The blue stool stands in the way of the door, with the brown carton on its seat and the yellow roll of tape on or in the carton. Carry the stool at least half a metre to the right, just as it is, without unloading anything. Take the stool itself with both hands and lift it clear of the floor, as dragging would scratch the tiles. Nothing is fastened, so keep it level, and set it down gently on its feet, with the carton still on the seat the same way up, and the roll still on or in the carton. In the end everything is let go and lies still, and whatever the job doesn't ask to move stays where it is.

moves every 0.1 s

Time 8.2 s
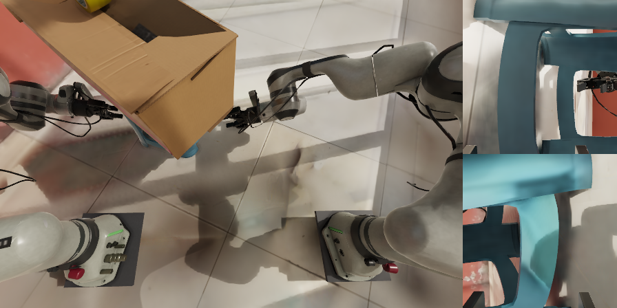C570 R491682353406535497535594495066e619575315 L373681365596526503526404495068e357570305

R477503493499502513500 L511507521501502495500
R484502497499502509500 L508504515500501497500
R488502497499502507500 L506502512500501498500
R494499499499501504500 L502501506
R498500501 L500500502
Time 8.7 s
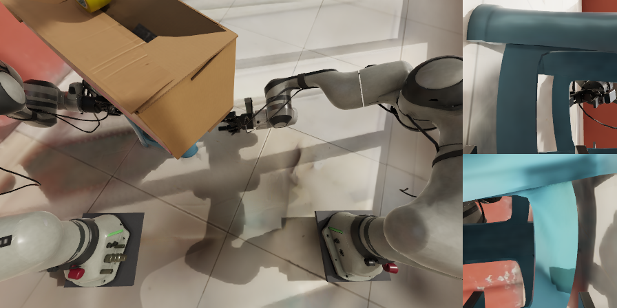C570 R484683351402522499522597493066e620587316 L377683371597522501522403493068e356577307

R501499502
hold
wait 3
R492503499 L507503500
R485507499 L515506500
R473513499 L526512500
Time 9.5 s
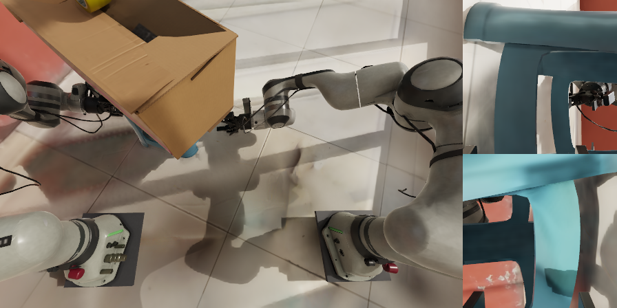C570 R480684351402521499521597493066e618588317 L381684371598521501521403494068e357577307

R469516500 L531514500
R478511500 L522509500
R482508502 L517506501
R484505503 L515504501
R480507501e478505499 L520507500
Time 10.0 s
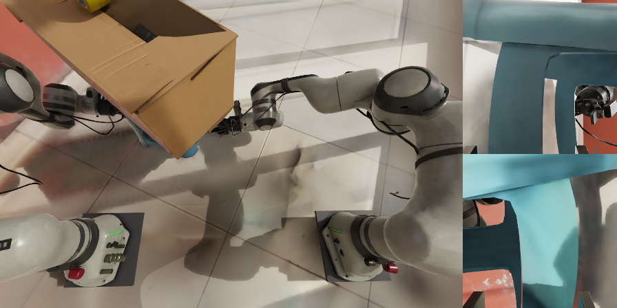C570 R469689350402521499521597493066e608594317 L393688371598522501522403494068e361577309

R482508499e477502498 L517507500
R487505502 L511504500
R492503503 L508502500
R494504502 L508502500
R493504501 L508503501
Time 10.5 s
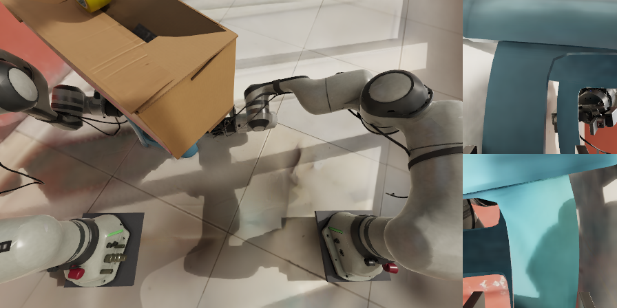C570 R463691350402522499522597493066e601595316 L399690371598522501522403494068e364577309

R492503500e488499498 L507503500
R492503501e487497498 L506503500
R492503501 L507502500
R495502501 L504501501
R499502501
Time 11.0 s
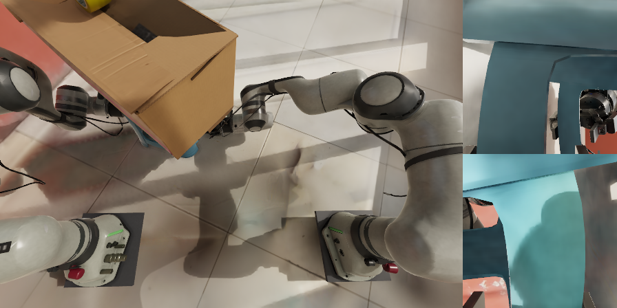C570 R460691350402522499522597493066e597595316 L402691371598522501522403494068e365577310

R501502502
hold
hold
hold
R500501500500500500460 L500501499500500500460
R500501500500500500460 L500500500500500500460
